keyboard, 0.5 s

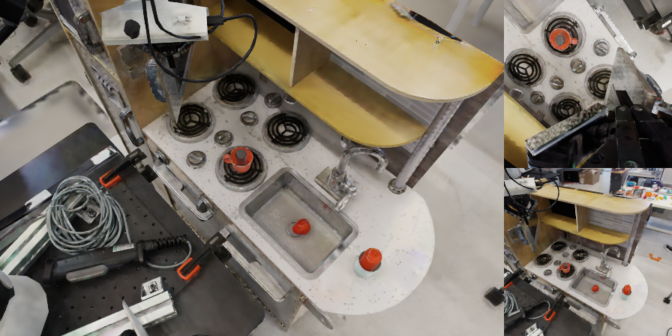R -137 503 502, -1 100 7, -100 0 -9, 0. Camera 897, 0 87 50, 100 0 0

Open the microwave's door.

> f1 w1
